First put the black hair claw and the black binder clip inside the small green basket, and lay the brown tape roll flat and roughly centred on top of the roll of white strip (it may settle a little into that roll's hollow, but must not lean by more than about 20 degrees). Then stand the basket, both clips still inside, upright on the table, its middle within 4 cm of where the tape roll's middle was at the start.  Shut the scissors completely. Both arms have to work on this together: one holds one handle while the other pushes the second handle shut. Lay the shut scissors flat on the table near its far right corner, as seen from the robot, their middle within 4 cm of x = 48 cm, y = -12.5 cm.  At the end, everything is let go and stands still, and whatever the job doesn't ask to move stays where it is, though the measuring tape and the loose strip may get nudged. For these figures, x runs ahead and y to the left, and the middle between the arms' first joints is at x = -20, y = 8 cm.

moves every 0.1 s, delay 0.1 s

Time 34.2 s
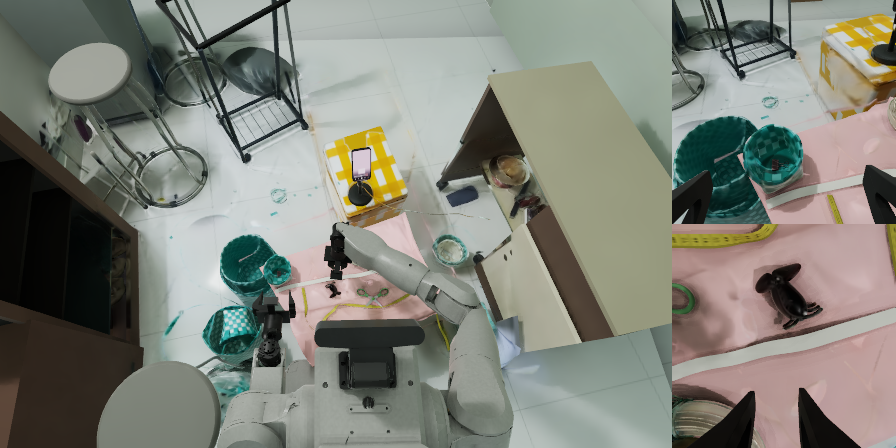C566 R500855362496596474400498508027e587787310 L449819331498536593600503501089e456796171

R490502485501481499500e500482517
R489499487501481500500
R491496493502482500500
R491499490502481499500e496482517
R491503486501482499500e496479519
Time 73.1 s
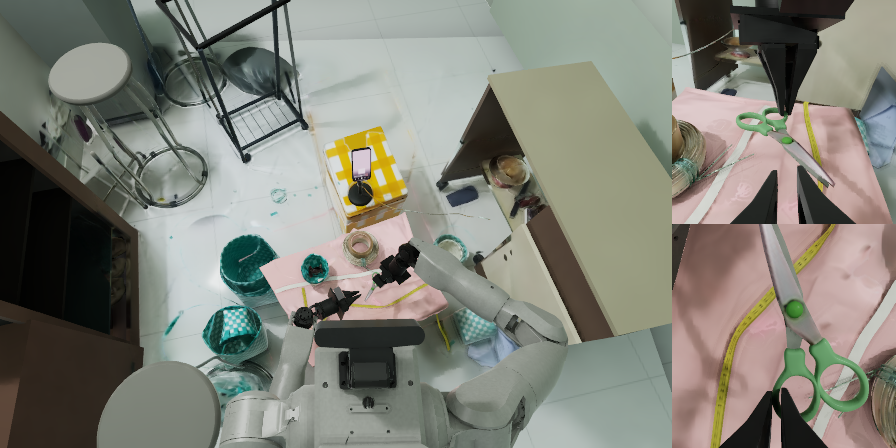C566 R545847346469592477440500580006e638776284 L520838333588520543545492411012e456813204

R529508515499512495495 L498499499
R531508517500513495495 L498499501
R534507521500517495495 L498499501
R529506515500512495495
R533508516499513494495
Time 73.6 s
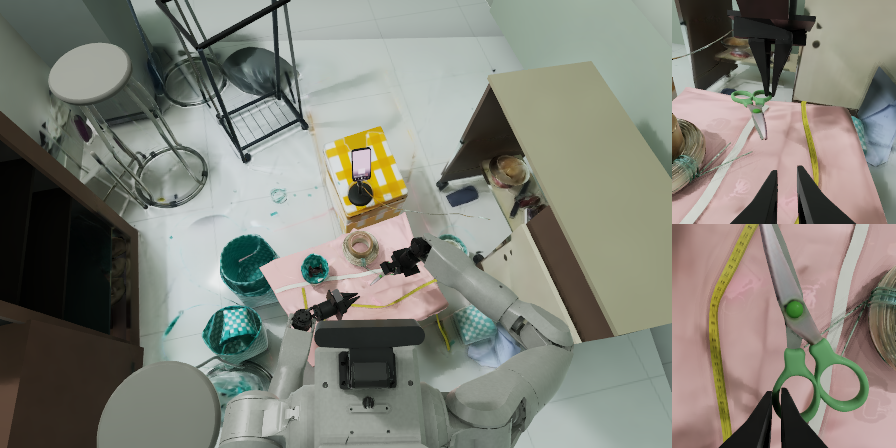C566 R555849355468593485462502593006e640775282 L519838332588520543545492411012e455812202

R534508520499517495495
R528507516500513496495
R527509516500513495495
R528511521499517495495
R529514528499520494495
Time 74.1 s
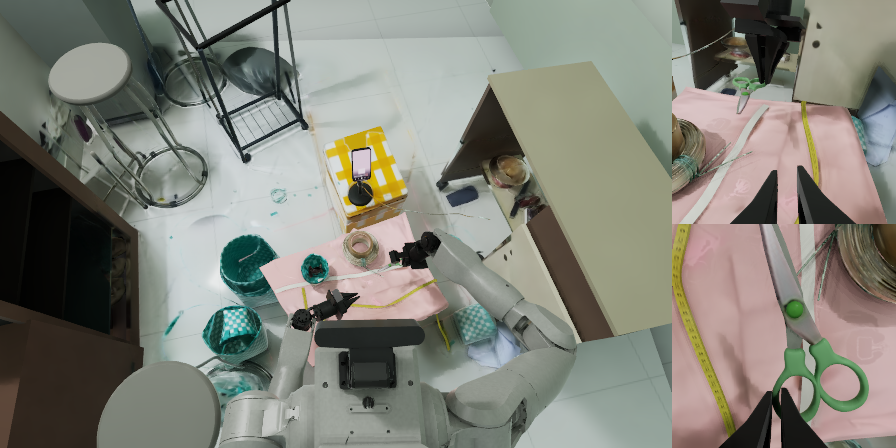C566 R565851364469595493485502599006e641775281 L519838332588520543545492411012e455812202

R525514531499521494495
R516516530499520495495e482515506
R512517531500519496495e478517508
R508519531500519496495
R507522528498519495495
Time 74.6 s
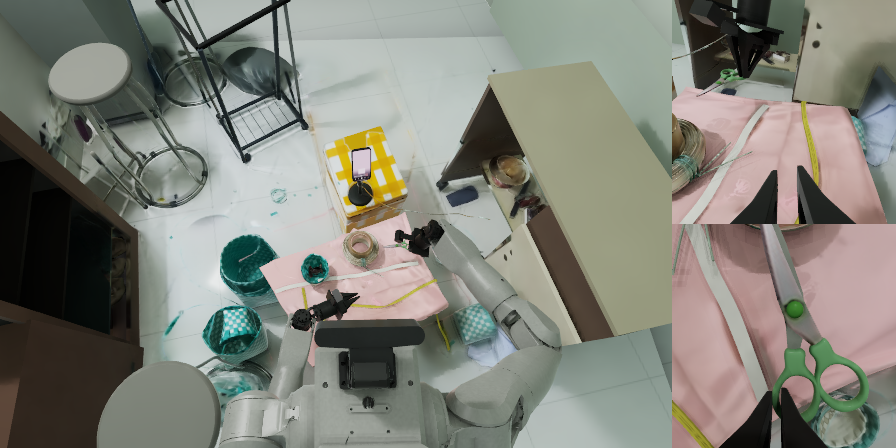C566 R572857382474597505521501598006e633780284 L519838332588520543545492411012e455812202

R506515518498512496495
R503514518499512497495
R504515524500516496495
R508513520500513496495
R499515509498505499495
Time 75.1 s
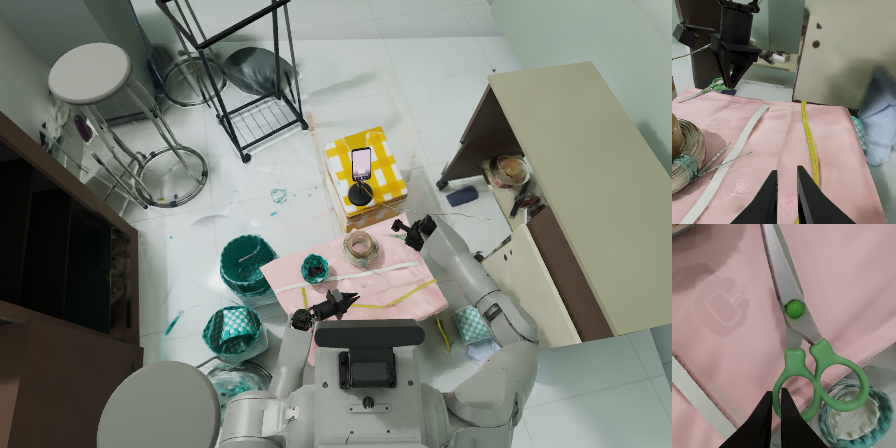C566 R572866392481598510546499589006e622786289 L519838332588520543545492411012e455812202

R500516507
R503517508
R504510505
R504508503
R505509502
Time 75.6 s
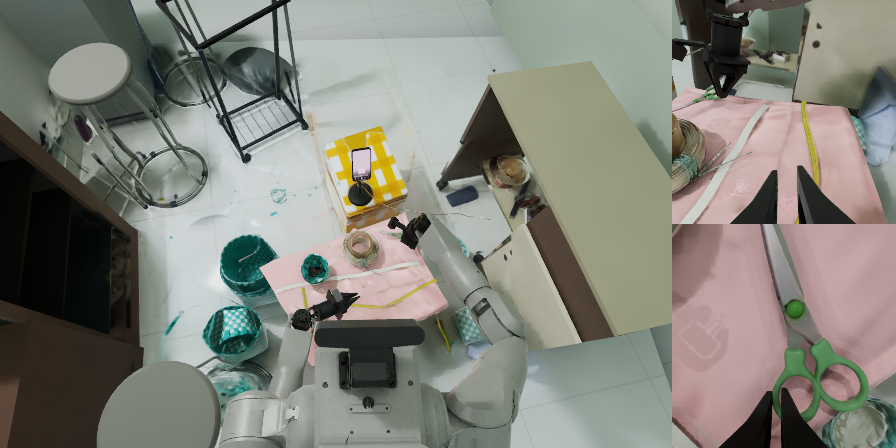C566 R569871396480598510548501588006e615789292 L519838332588520543545492411012e455812202

R505510502
R505510501e491505500
R505509501e491505500
R503510500
R504511498
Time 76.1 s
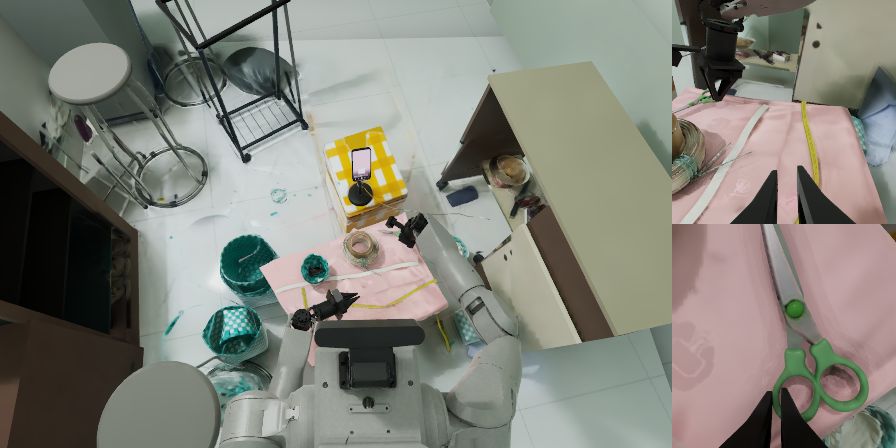C566 R568874398481598511548499588006e611790293 L519838332588520543545492411012e455812202

R506507499
R508504498
R509503498
R509503498
R509503497
R509504497
R508503498
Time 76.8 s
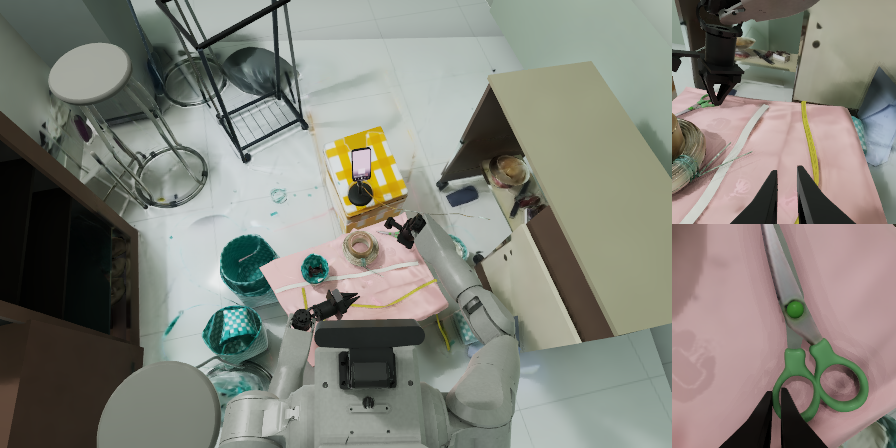C566 R567876398481598510548500588006e610791294 L519838332588520543545492411012e455812202

R505501499
R502500499
hold
hold
R501500500500500499515
R501500500500500499515
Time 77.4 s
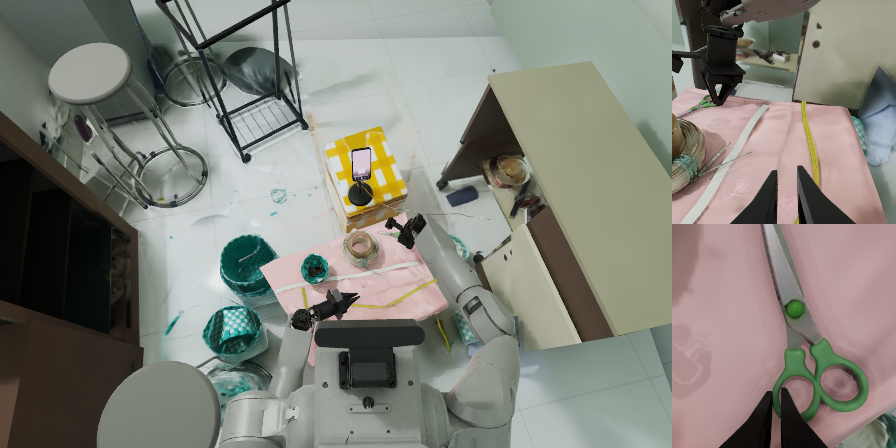C566 R568876398482598510548500588007e610791294 L519838332588520543545492411012e455812202

R500500500500500500512
hold
hold
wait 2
R500489500
R500477500
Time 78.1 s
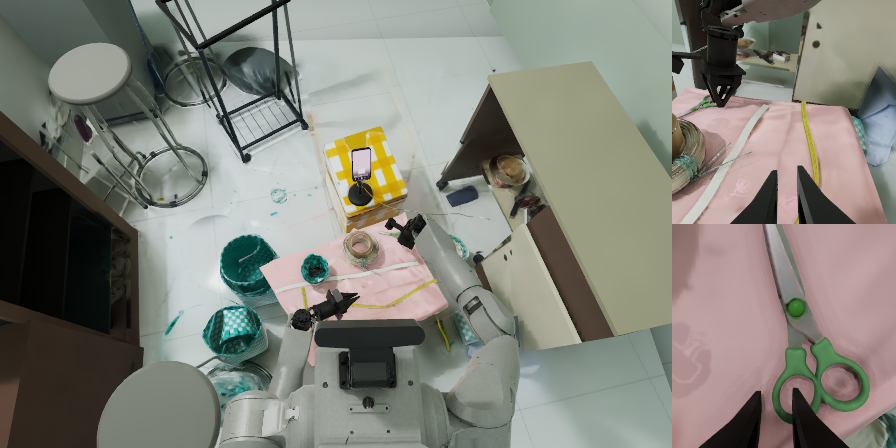C566 R568876397482598509548500588019e611790294 L519838332588520543545492411012e455812202

R503463496
R506456492
R510454487
R512456484
R508474490
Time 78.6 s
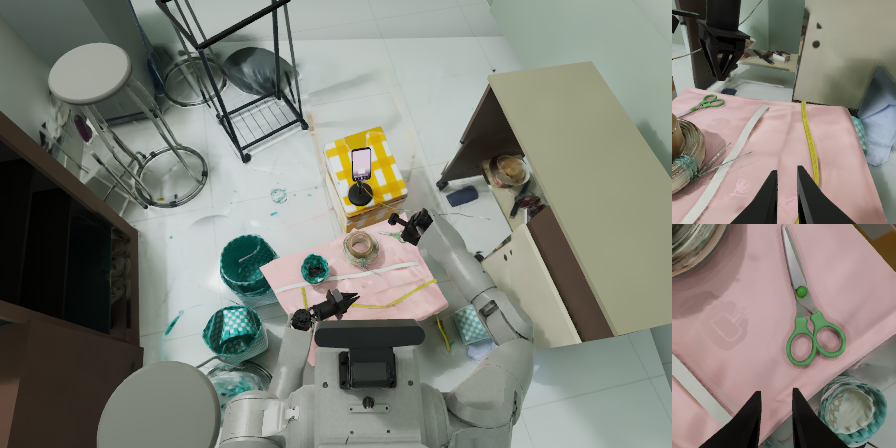C566 R569856394482598510548500588019e621786291 L519838332588520543545492411012e455812202

R504494495
R500503498
R497503497
R497501499
Re497504498
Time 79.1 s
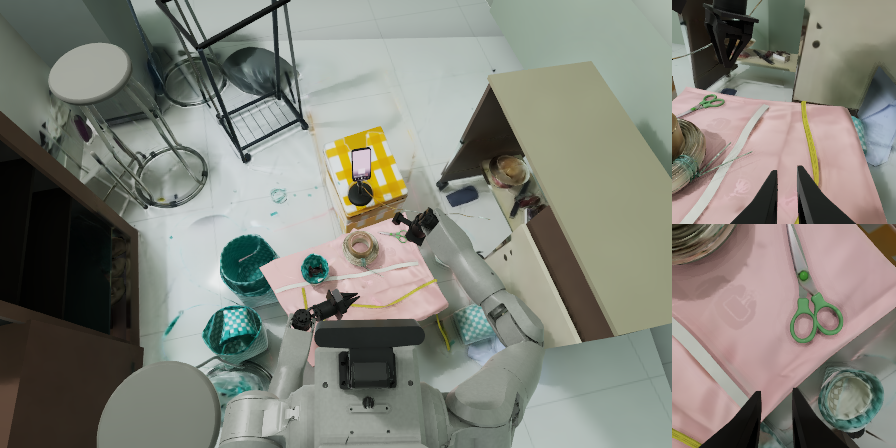C566 R571852392482598510548500588019e626784289 L519838332588520543545492411012e455812202

hold
hold
hold
hold
hold
hold
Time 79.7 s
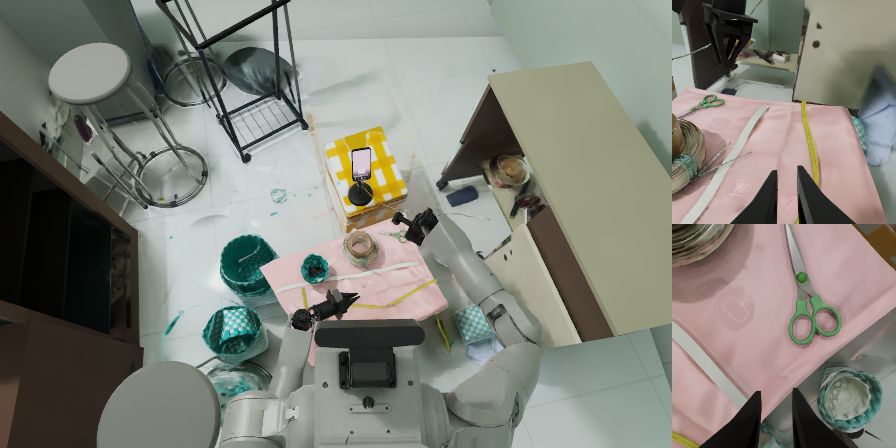C566 R571852392483598510548499588019e625785289 L519838332588520543545492411012e455812202

hold
hold
hold
hold
hold
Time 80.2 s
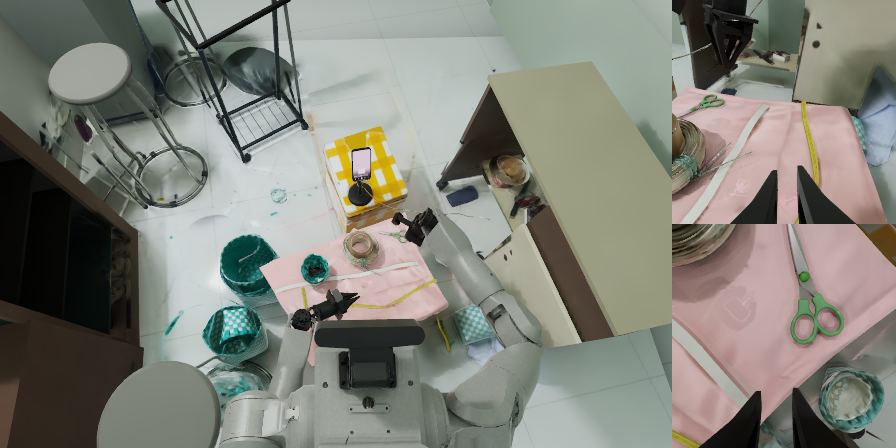C566 R571852392483598510548500588019e625785288 L519838332588520543545492411012e455812202

hold
hold
hold
hold
hold
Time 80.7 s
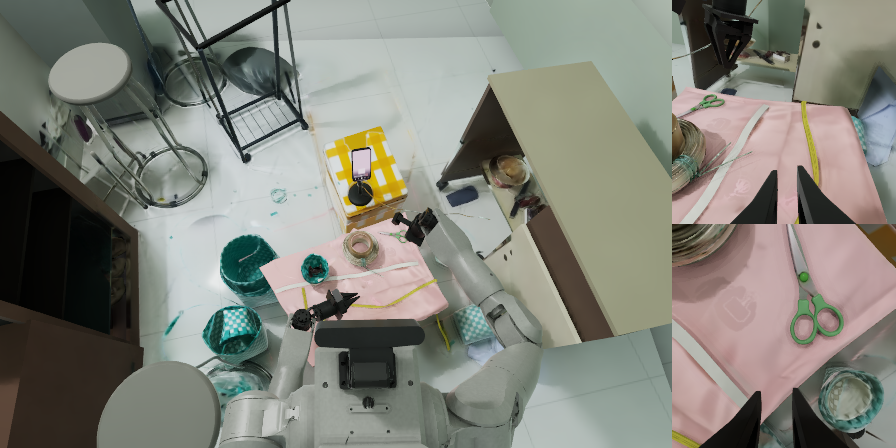C566 R571852392483598510548500588019e625785288 L519838332588520543545492411012e455812202

done
